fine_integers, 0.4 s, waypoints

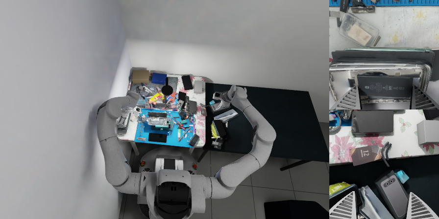R 662 -357 157, 30 6 -95, 94 -17 29, 80. L 537 397 71, -3 39 -92, -100 5 5, 79. Camera -100 38 1399, 48 2 -87, 5 -100 1
66184,-35689,15685,22597,19128,4134,8038,53671,39700,7059,-19556,20830,4510,7941

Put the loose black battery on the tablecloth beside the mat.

66213,-35665,15714,22581,19146,4164,8158,51201,37726,9443,-19651,20686,4355,7618
